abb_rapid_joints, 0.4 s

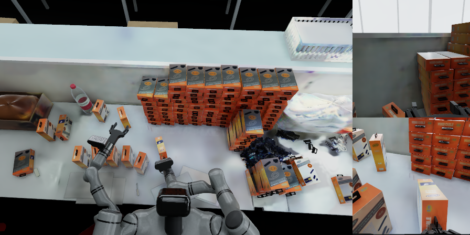R joints 60 124 -158 -81 -3 75 94, 378 72 114, 71 22 -67, 29 -96 0, 2. L joints -12 -119 48 86 110 56 -122, 518 324 289, 93 -25 -26, -26 -96 0, 66. Camera -21 -10 1352, 49 1 -87, 2 -100 0
T_ROB_R: MoveAbsJ [60.0,124.2,-158.2,-80.9,-2.9,74.7,93.5], vmax, fine, tool0;
T_ROB_R: g_MoveTo 2.0;
T_ROB_L: MoveAbsJ [-11.8,-118.8,48.3,86.1,110.1,56.1,-121.5], vmax, fine, tool0;
T_ROB_L: g_MoveTo 65.6;

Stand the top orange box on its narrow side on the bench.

T_ROB_R: MoveAbsJ [57.1,126.5,-160.5,-75.5,1.1,70.3,92.8], vmax, fine, tool0;
T_ROB_R: g_MoveTo 0.0;
